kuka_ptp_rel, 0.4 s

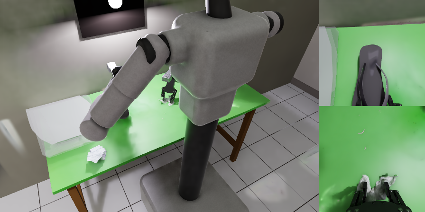R joints 55 25 -90 -60 4 -12 63, 361 -47 23, -28 37 -89, 78 63 1, 37. L joints -4 43 33 -109 -83 45 53, 396 233 80, 44 0 -90, -2 -100 -1, 58. Camera -504 473 837, 67 -36 -65, -47 -88 1

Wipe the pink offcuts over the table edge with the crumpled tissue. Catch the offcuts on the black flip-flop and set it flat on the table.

R: PTP_REL {A1 0.49, A2 0.26, A3 -2.12, A4 -2.46, A5 1.30, A6 1.84, A7 -1.42}
R: GRIP(36.5)
L: PTP_REL {A1 4.12, A2 2.05, A3 -0.33, A4 -3.55, A5 0.52, A6 -2.38, A7 0.34}
L: GRIP(17.2)
